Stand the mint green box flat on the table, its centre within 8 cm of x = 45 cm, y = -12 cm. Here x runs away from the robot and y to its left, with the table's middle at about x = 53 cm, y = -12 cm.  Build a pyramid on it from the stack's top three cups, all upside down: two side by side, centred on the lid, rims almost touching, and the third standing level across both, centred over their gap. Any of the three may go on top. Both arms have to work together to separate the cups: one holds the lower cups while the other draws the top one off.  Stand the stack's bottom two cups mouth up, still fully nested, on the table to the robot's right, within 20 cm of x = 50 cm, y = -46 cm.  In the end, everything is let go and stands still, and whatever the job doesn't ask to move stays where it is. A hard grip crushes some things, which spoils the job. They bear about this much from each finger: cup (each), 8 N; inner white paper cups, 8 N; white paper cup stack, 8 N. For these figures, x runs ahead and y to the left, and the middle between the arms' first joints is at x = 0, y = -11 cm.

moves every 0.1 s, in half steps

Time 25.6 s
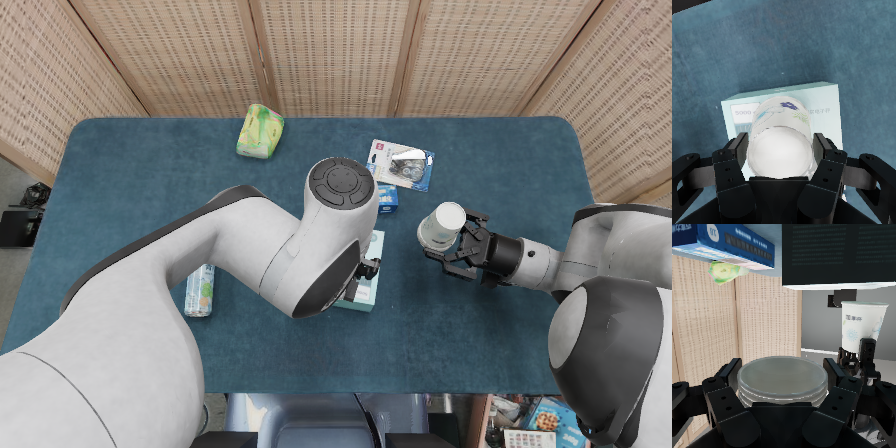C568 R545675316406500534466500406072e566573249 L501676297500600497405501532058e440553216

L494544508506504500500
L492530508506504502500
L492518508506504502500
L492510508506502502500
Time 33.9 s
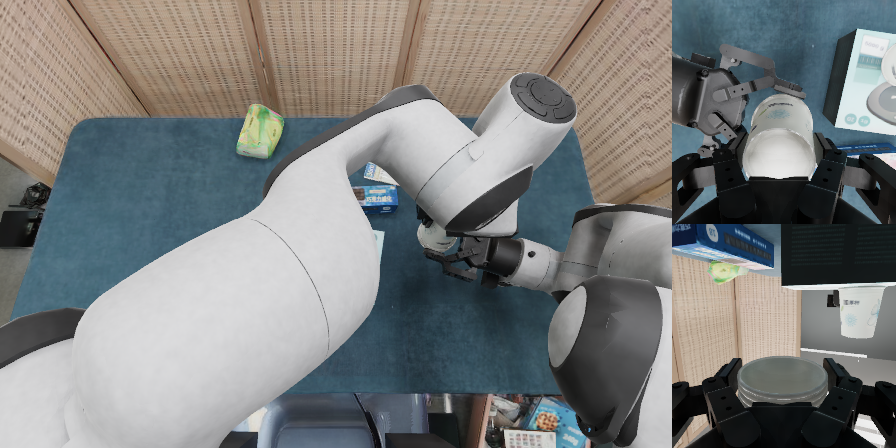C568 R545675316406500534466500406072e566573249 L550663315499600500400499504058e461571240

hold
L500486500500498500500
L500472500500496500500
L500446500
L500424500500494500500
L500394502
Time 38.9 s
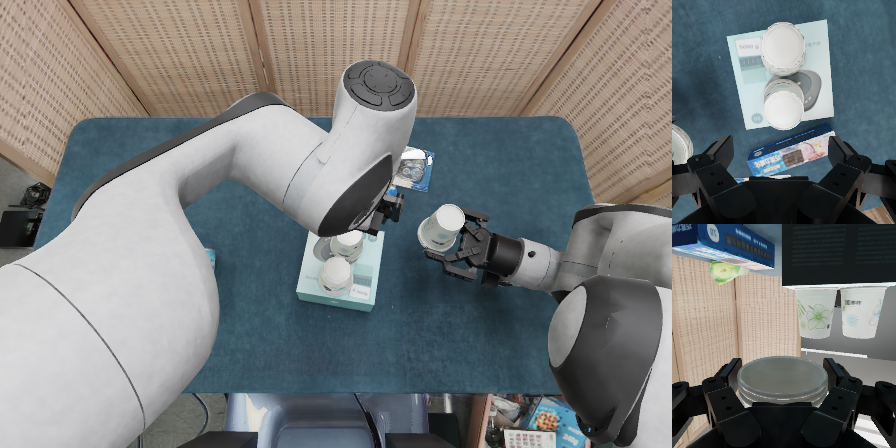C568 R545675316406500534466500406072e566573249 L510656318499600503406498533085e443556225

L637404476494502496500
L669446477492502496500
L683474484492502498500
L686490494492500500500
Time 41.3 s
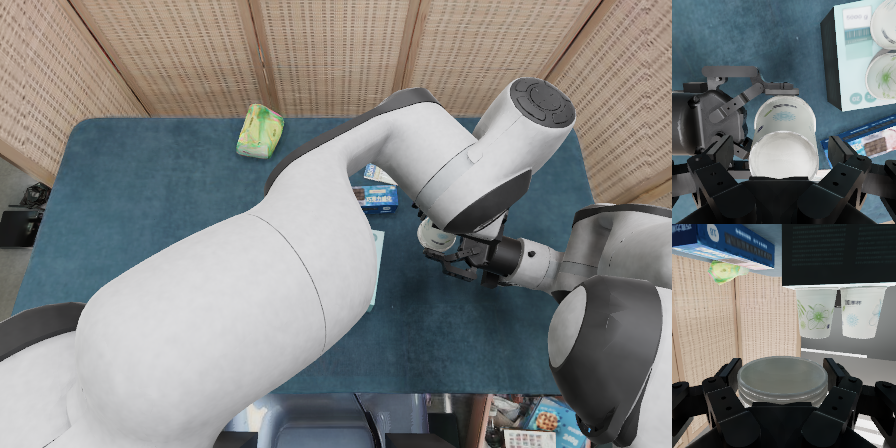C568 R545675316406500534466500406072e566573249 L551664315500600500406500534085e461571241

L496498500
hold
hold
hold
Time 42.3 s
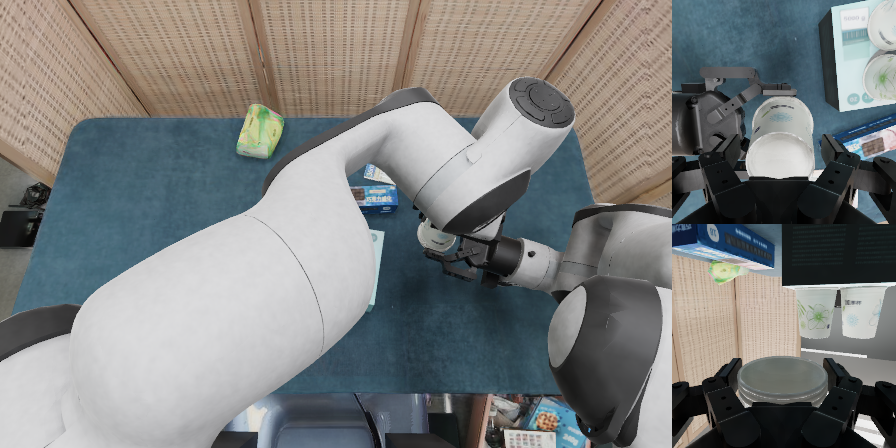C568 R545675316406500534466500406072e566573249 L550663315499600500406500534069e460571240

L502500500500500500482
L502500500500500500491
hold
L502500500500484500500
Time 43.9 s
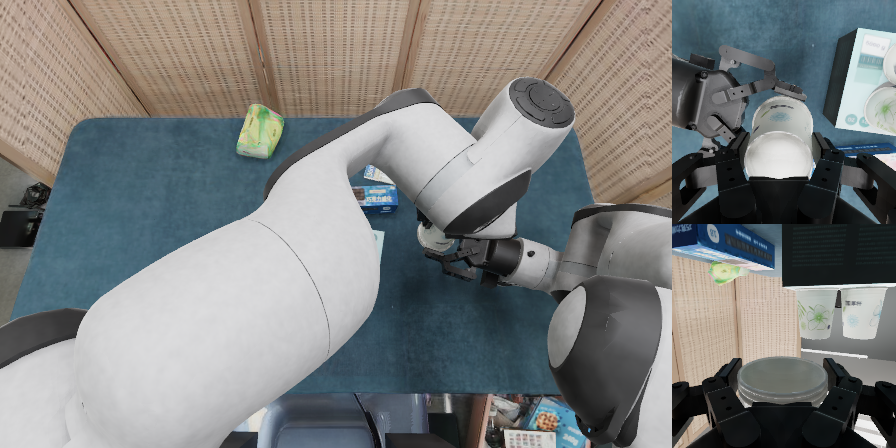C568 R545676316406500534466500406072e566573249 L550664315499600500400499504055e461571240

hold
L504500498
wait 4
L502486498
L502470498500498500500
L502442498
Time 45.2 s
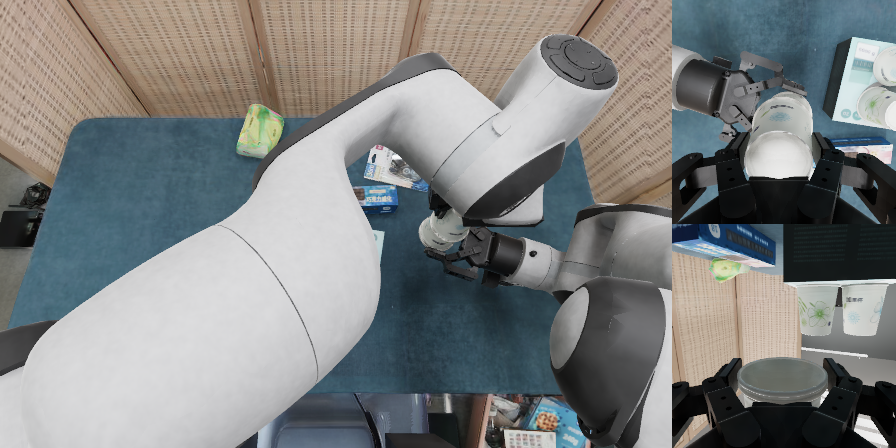C568 R546675316406499534466500406072e566573249 L552647314501600501400501502055e460568236

R498508498 L431374492498510502500
R498508500488498503500 L379436485498522504500
R500508500478498505500 L335488479498532504500
R500508500455498515500 L300532469498538506500
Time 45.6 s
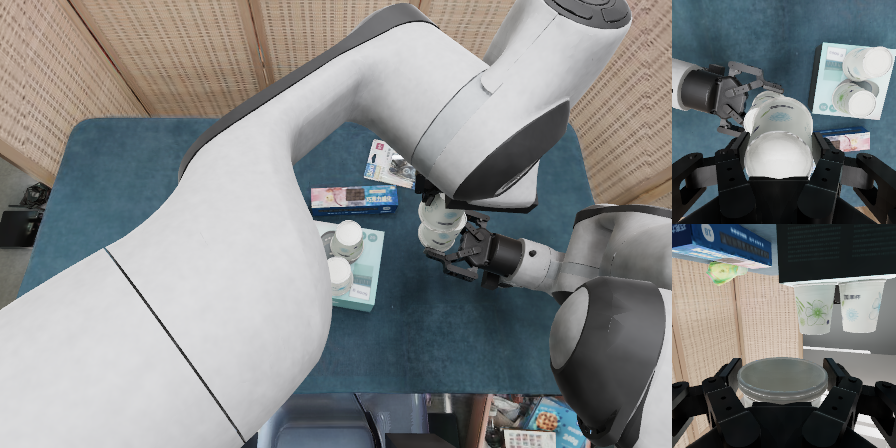C568 R545675316406499534466493406072e566573249 L540635313501600500401501511055e453561230

R502510502435498522500 L284554462498540504500
R502512502410498531500 L287562456500540504500
R502512502392498538500 L297562451502538502500
R502514502378498543500 L349578458504528502500
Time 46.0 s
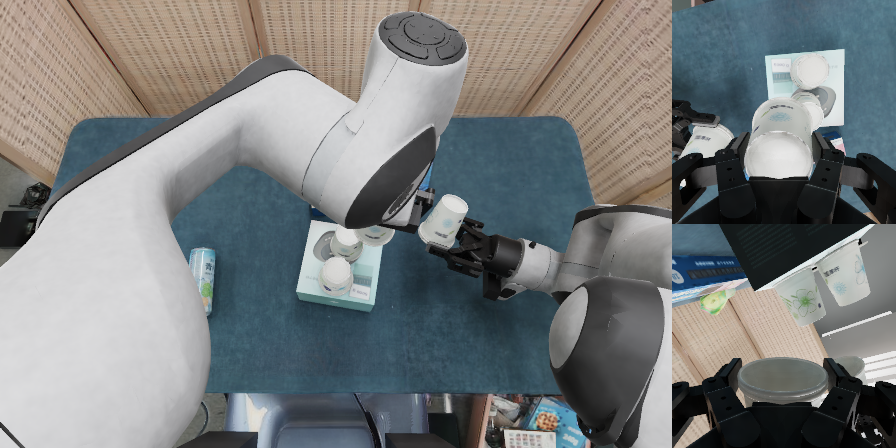C568 R545675316406499534471448420072e566573249 L514644310501600498404501527055e442554219

R502514502370498545500 L398592466506520502500
R504514504368498545500 L442594473504514502500
R504514504366498547500 L469588480502510502500
R504520506366498547500e513512509 L479572489502510502500
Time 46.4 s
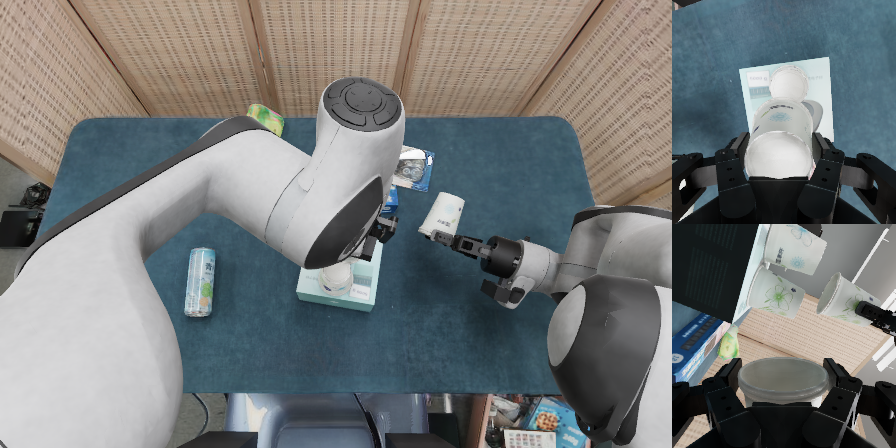C568 R545676315406499534490405471072e566574250 L505656306501600499405501530055e440552215

R504526506364498548500e515516513 L484560497502508502500
R506536508364498548500 L488542503502508502500
R510542507364498548500 L488528505502508502500
R513548509366498545500 L488516505502508502500
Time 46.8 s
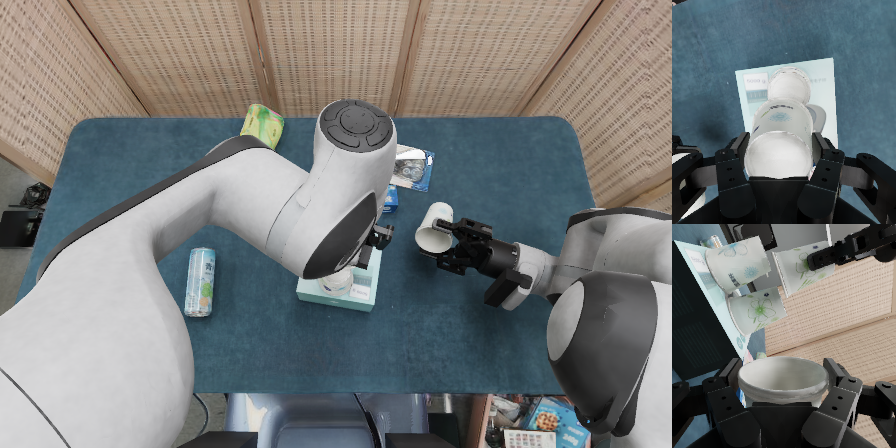C568 R545679315406499534515409539072e567575251 L505661306501600499405501530055e440553216

R513550509366498545500 L488510505502508504500
R511548511374500545500 L488508505502508504500
R511546513380500543500 L488508505502508504500
R511542513394500538500 L488508505502508504500
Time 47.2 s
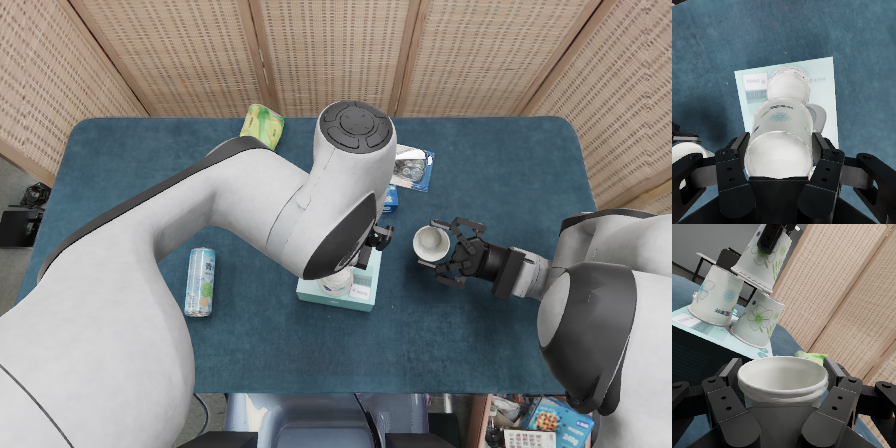C568 R545685314406500534530456585072e567579254 L505662306501600499405501532055e440553216

R511536515406500533500 L488508505502506504500
R511546517427502526500 L490506505
R511558517445502521500e526550531 L494502502
R511562517467502514500e528554531
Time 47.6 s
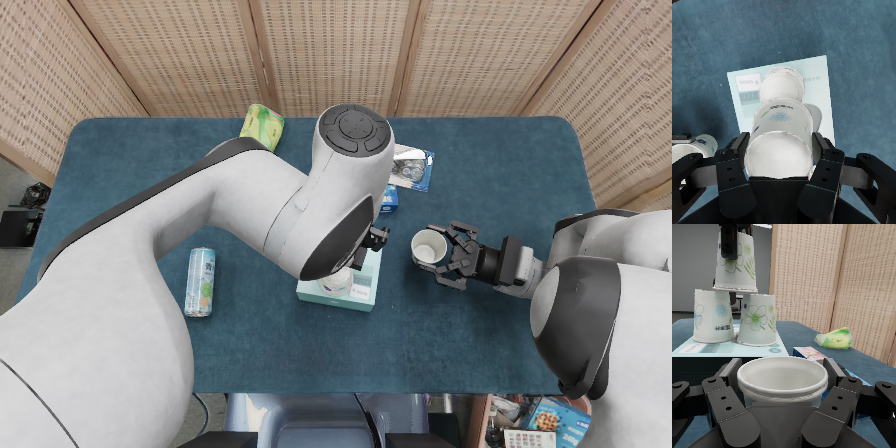C568 R544690314406501533533494594072e568582257 L504662306500600500406500534055e440553216

R513564517482502509500
R513550517492502504500
R513534519
R511518519
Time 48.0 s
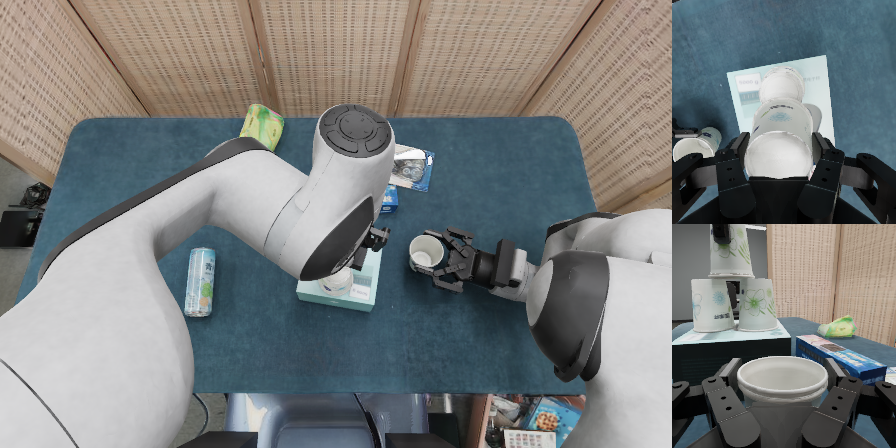C568 R545696314405500533533500595072e570587260 L504662306500600500406500534055e440553216

R511508519
R509504520
R509504518
R509506516
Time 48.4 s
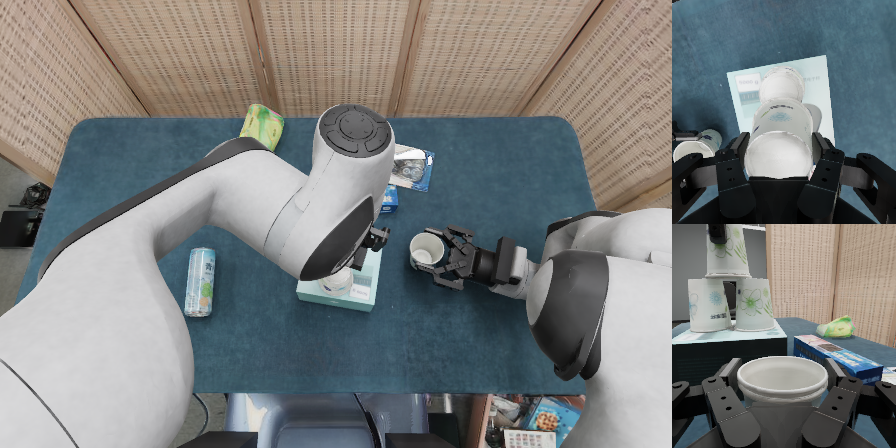C568 R545696315406500533533500594072e571588260 L504662306500600500406500534055e440553216

R507508510
R504508504
R500504500
hold
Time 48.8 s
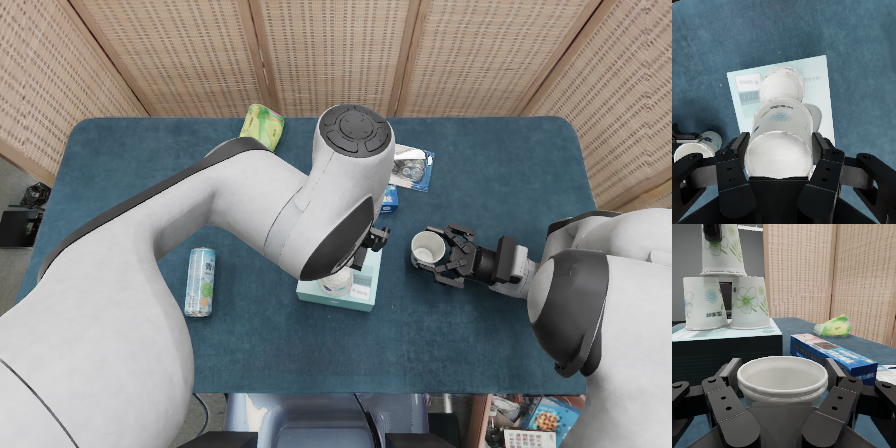C568 R546697316406500534534500594072e572589261 L504662306500600500406500534055e440553216

hold
hold
R498502500500500500513 L500500500500498500530
R498502500500500500513 L500502500500498500530
R498502500500500500510 L500502500500498500528
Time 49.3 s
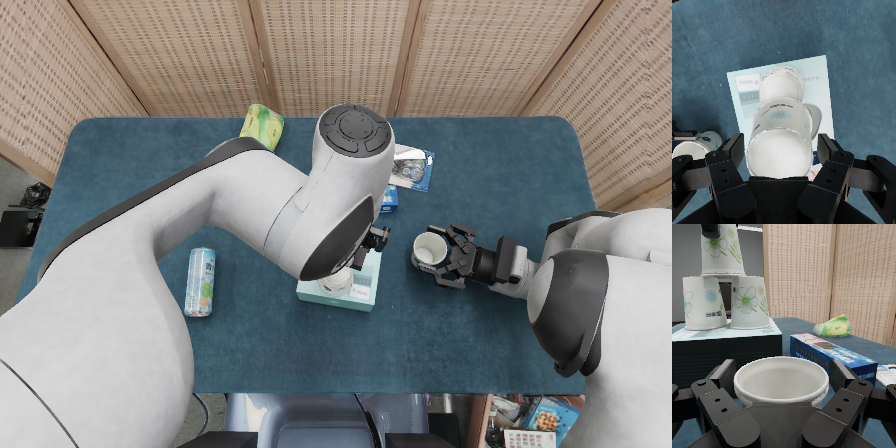C568 R546697316406500534534501594084e572589261 L504662306500600500406500534070e440553216

L500502500500500500519
R506482498 L500484500500500500510
R514462495 L500466500
R537432486 L500432500
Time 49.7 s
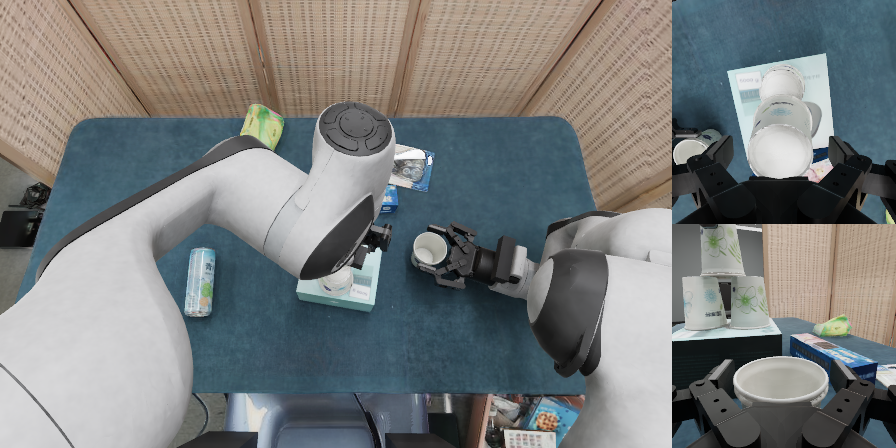C568 R547697317406500534534500594085e572588260 L504661307500600501406500534085e440553216

R561404477 L500402496
R578390464 L482382501
R588386455 L466374506
R572402454 L445398513
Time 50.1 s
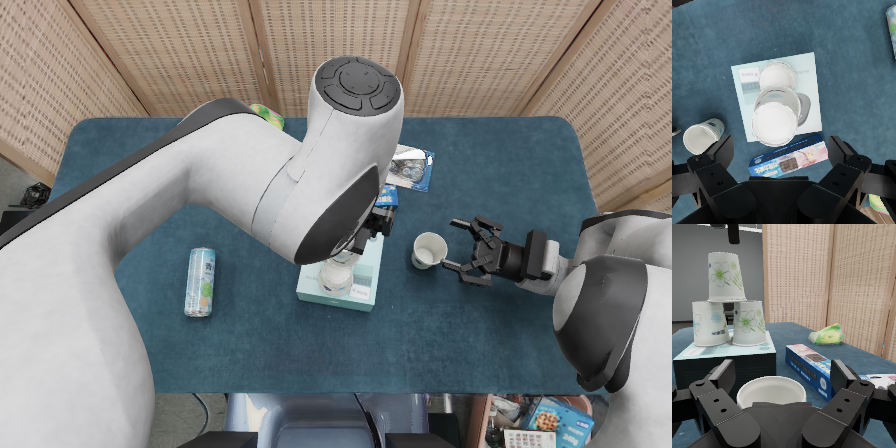C568 R558685315406500534534499594085e574583255 L502646309499600503406498533085e438551211

R554422457 L431428520494500498500
R524448465 L435458516492502496500
R504466470 L449476511492502496500
R493478474 L472488500492504496500
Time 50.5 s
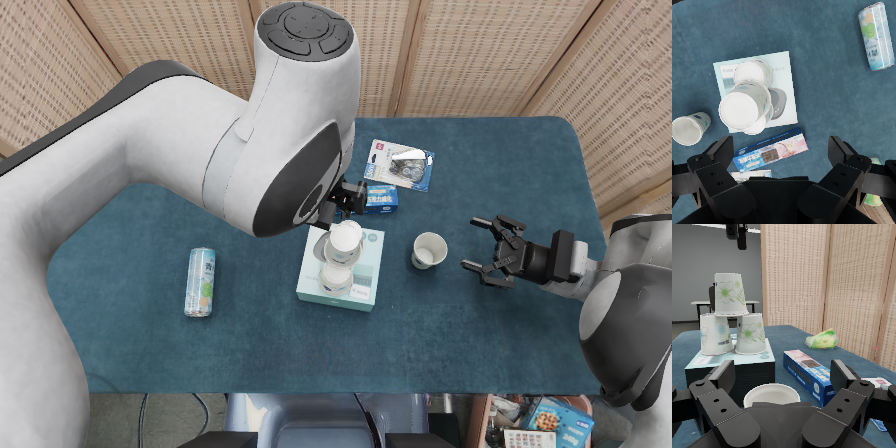C568 R564679313406500535535499594085e576579251 L492639314498600503405497532085e436551209

R491482476 L491492490492504496500
R493482478 L503492486492504496500
R493480478 L505492484492502494500
R495482482 L507492486494502494500
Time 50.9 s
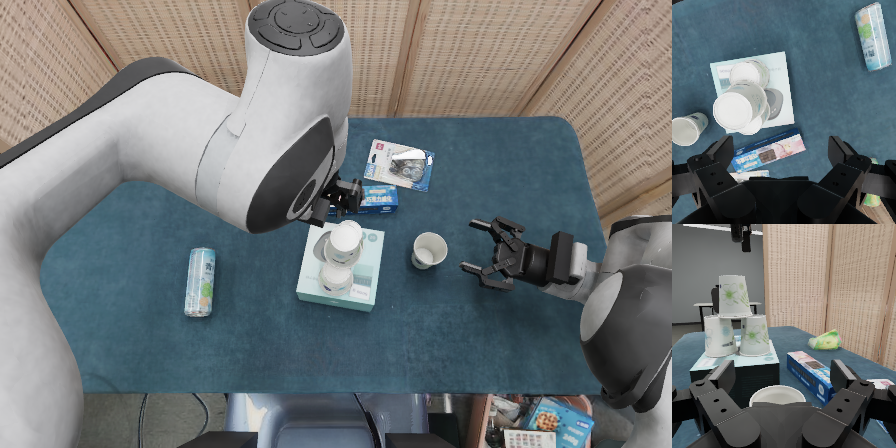C568 R563679312406500534534500594085e576578251 L491638314498600503405497533085e436551209

R497484486 L505492486494504496500
R500490492 L503492488494502496500
R502496498 L502494492
L502496496
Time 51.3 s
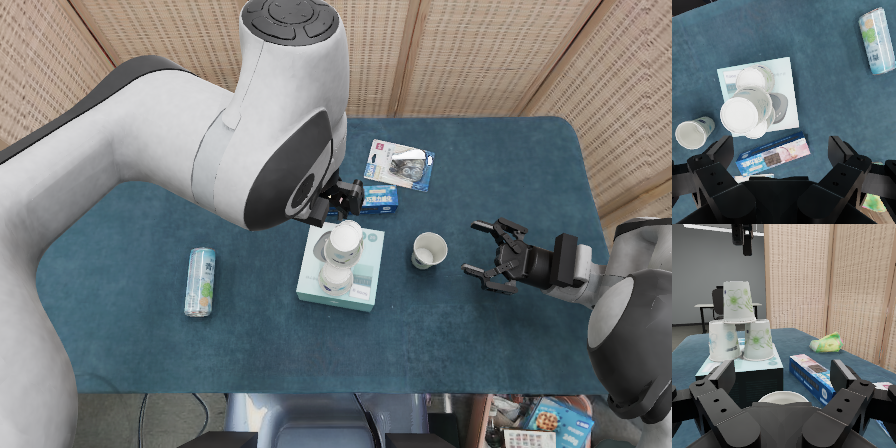C568 R563676310406499534534500594085e575576249 L491637312500600500406500533085e435550208

R500504502
R498506502
R498506502
R500506502
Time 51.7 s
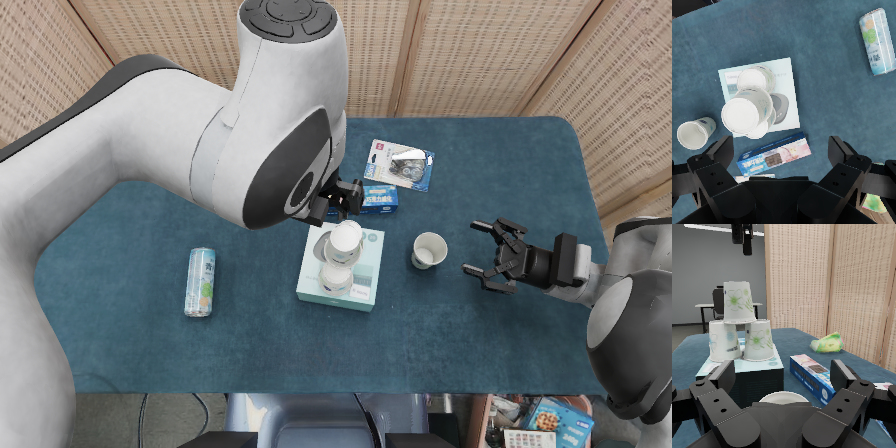C568 R562676310406499534534500594085e575576249 L491637312500600499406500534085e435550208

R502506502
R502506502
R502506502
R502506502
R502506502
R502506502
R502504502
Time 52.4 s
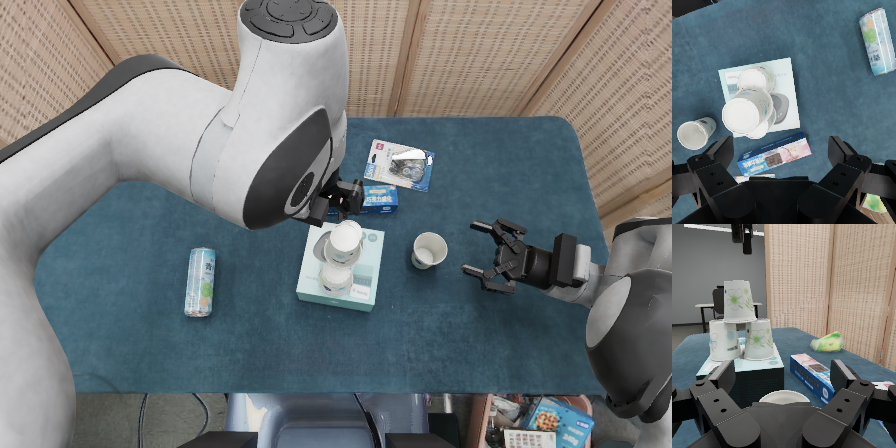C568 R562677310406500534534501594085e575576250 L491637312500600499406500534085e435550208

R500502504
R502502504
R502500504
R502500504
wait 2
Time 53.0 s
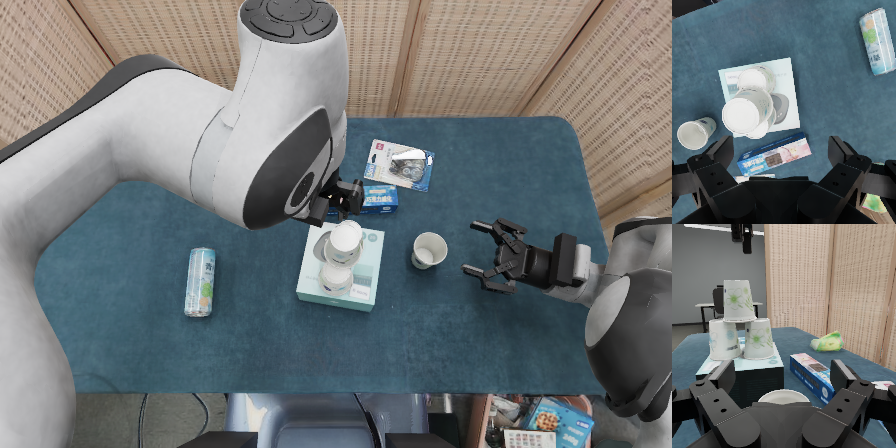C568 R563677310406500534534501594085e575577250 L491637312500600499406500534085e435550208

hold
hold
hold
hold
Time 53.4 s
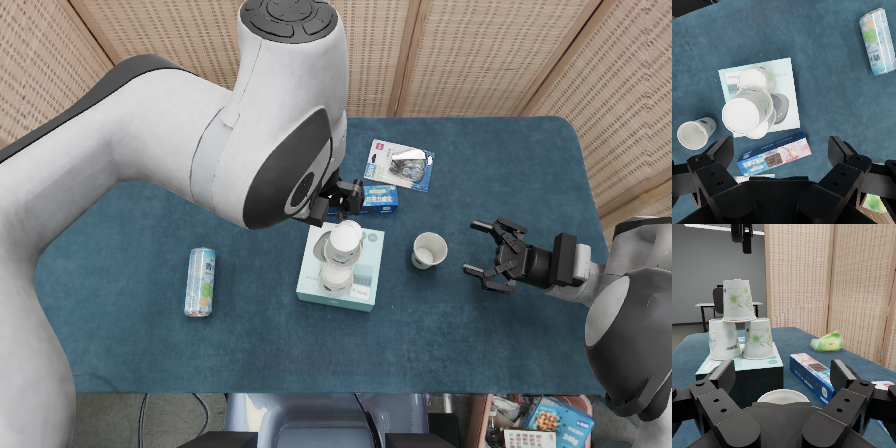C568 R563677310406500534534500594085e575577250 L491637312500600499406500534085e435550208

done
